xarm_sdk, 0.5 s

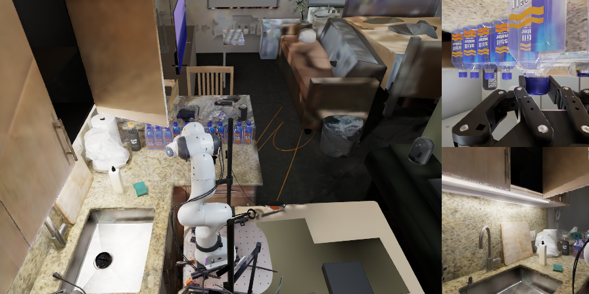R 4 -751 323, -53 -78 -33, 83 -56 0, 30. Camera 17 964 1626, -7 -77 -63, -100 10 0
arm.set_servo_cartesian([4.3, -751.4, 323.2, -179.2, 70.8, 56.7])
arm.set_gripper_position(320)

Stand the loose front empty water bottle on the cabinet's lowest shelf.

arm.set_servo_cartesian([9.1, -746.9, 334.9, -179.1, 70.8, 56.9])
arm.set_gripper_position(0)
